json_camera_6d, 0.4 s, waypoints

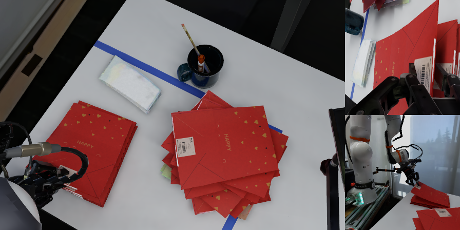R -278 160 1185, 66 -15 73, -20 91 37, 32. Camera 1251, 0 -40 -91
{"arm": {"position": [-0.278, 0.160, 1.185], "rotation": [0.721, 0.388, -0.574, -0.196, 0.909, 0.368], "gripper": 0.032}}

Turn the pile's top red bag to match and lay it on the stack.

{"arm": {"position": [-0.276, 0.167, 1.219], "rotation": [0.716, 0.412, -0.564, -0.225, 0.900, 0.373], "gripper": 0.044}}
